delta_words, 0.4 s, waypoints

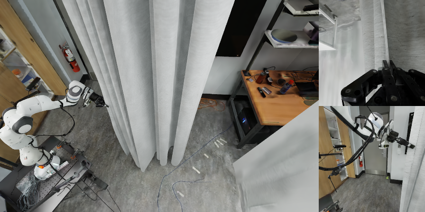R -458 1153 842, 80 50 -32, 37 0 93, 8. Camera 2391, 0 81 59, 100 0 0

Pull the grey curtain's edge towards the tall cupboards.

R left 26 away 1 ccw 1 close 7
